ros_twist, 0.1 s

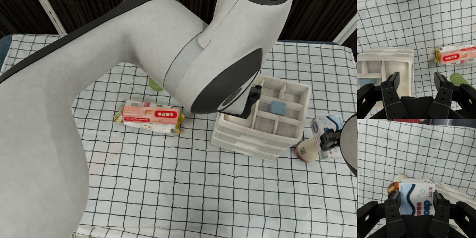R 468 -342 299, 1 0 -100, -18 98 0, 50. L 530 -67 339, 5 -1 -100, 18 98 0, 58. Camera 271 -2 871, 36 4 -93, 10 -100 0

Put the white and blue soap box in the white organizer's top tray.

right_twist: {linear: {x: 0.114, y: 0.240, z: 0.008}, angular: {x: 0.01, y: -0.02, z: -0.46}}
right_gripper: {position: 0.010}
left_twist: {linear: {x: -0.074, y: 0.241, z: 0.016}, angular: {x: 0.03, y: 0.13, z: 0.00}}
left_gripper: {position: 0.066}
